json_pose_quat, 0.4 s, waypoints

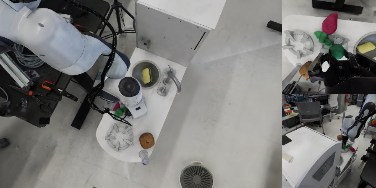R 597 -6 51, 0 0 -100, -18 98 0, 53. Camera 702 -129 1021, -10 19 -98, 89 46 0
{"arm": {"position": [0.597, -0.006, 0.051], "rotation": [0.001, 0.089, -0.996, 0.001], "gripper": 0.053}}

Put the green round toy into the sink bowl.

{"arm": {"position": [0.598, -0.004, 0.090], "rotation": [-0.002, 0.089, -0.996, -0.004], "gripper": 0.013}}
